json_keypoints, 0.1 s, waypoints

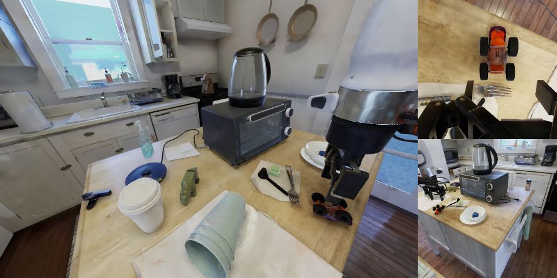R 384 76 94, 0 0 -100, -33 94 0, 75. Camera 381 411 351, 71 -53 -47, -63 -77 -7
{"arm": {"points": [383.9, 75.8, 213.6, 399.5, 31.5, 93.4, 368.1, 121.1, 93.8]}}

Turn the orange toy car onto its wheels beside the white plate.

{"arm": {"points": [386.1, 75.2, 178.1, 401.4, 30.8, 58.0, 370.0, 120.0, 58.3]}}
